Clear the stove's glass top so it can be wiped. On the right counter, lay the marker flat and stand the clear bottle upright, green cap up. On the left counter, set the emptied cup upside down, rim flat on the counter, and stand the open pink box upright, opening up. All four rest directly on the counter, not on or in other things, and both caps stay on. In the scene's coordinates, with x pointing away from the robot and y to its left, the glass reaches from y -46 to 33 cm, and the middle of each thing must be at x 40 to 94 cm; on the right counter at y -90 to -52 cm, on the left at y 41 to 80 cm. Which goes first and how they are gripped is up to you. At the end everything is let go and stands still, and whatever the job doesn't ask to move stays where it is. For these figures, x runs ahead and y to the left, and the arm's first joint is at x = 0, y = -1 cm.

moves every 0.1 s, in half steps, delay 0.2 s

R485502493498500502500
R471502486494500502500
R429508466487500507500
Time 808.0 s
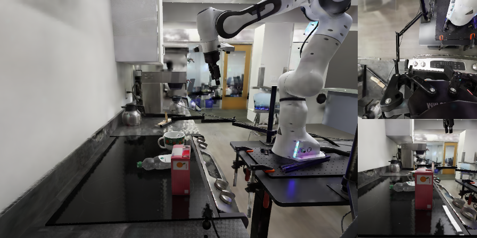C514 R550518508525593527507526404088e648433464

R392510451481502512500
R350512434475502516500
R323514426471502516500
R307516422469502517500
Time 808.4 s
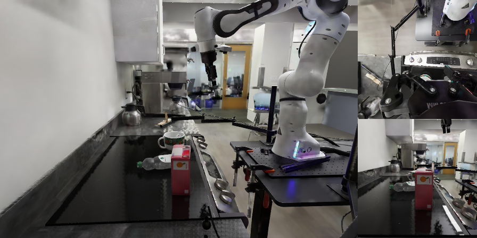C514 R539519501519596519507518402088e641433465

R299516422467500517500
R303516428475500516500
R310514433483498517500
R333510444489498515500
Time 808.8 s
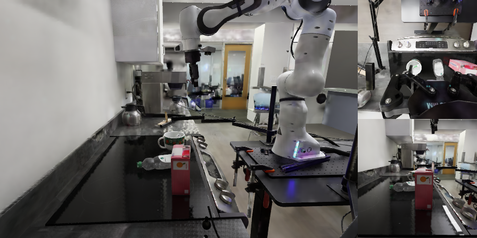C514 R513522487509599504505504400088e625433466

R355506448493500513500
R393502463497502510500
R419498473499504508500
R449494484498504506500
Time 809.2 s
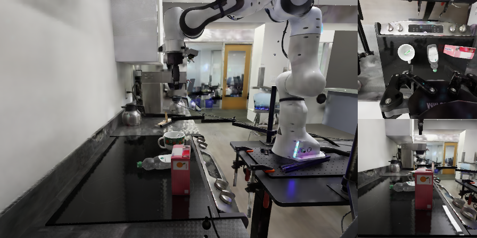C514 R495525480503600501507500400088e611435466

R467490493
R480490496
R484490497
R486492497
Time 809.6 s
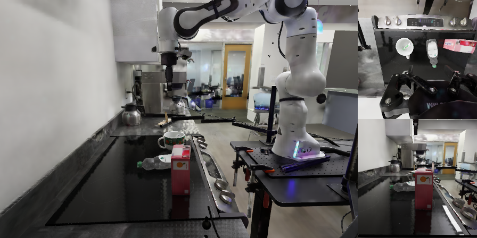C514 R488525478501600501507501400088e605436465

R488494497
R488496499
R492498499
R494500500
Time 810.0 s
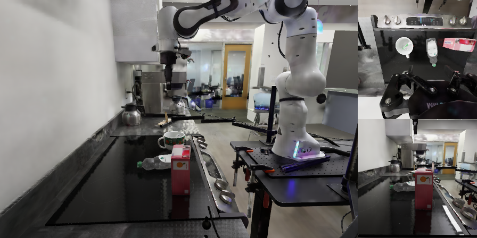C514 R487524477500600500505500400088e605436465

hold
hold
hold
hold
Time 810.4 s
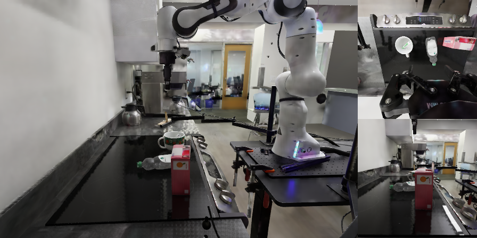C514 R486524477500600500505500400088e604437465

hold
hold
R504506496500506496500
R507512491499512492500
R514530477499530482500
